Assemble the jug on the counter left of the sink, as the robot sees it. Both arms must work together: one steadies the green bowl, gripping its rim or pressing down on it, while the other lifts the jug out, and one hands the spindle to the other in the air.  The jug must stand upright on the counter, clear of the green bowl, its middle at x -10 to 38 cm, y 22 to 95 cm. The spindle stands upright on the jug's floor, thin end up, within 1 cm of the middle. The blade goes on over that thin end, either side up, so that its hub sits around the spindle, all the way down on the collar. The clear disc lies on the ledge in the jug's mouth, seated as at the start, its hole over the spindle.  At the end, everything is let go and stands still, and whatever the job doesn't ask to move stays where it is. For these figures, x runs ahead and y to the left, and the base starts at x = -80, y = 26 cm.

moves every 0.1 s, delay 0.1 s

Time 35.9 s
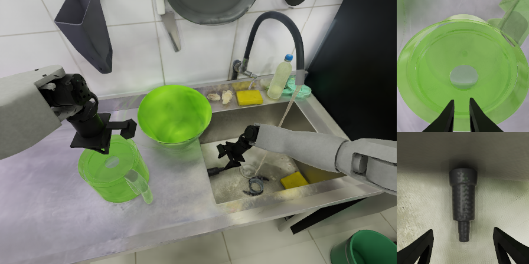C552 R530709360445582484470499595062e616608296 L436622323500600500502500400016e369562238 E488552

R482520491 L499524496
R485516493 L500520497
R487513497 L501517498
R491512498 L500514499
R492510498 L500512499
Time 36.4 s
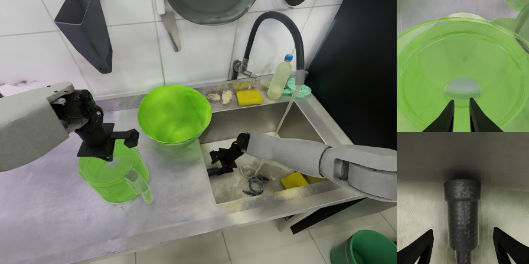C552 R522718358444581484470499595062e609613296 L436631323500600500503500400016e369566238 E488552

R493510497 L500509499
R495506498 L500505499
R495504498 L501505499
R496504499 L501506499e501507498
R496505499 L500507499e501508498
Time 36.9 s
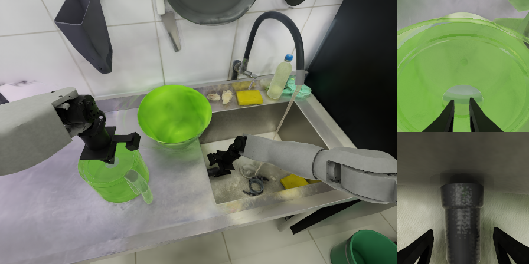C552 R520721357444581484470499596062e605616296 L436634323500600500503500400016e370567238 E488552

R495506498 L501509497
R494505498 L500508497
R496503498 L500504499
R498500499
hold
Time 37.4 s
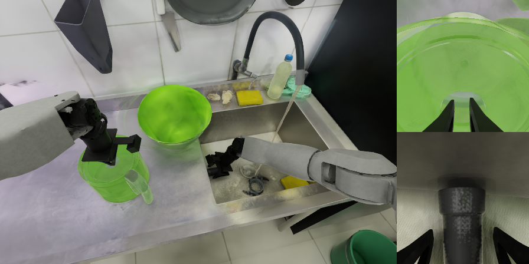C552 R518724357444581484470499596062e603617295 L436636323500600500503500400016e370569238 E488552

hold
hold
hold
hold
hold
R500499500500500500495 L500499499500500500533
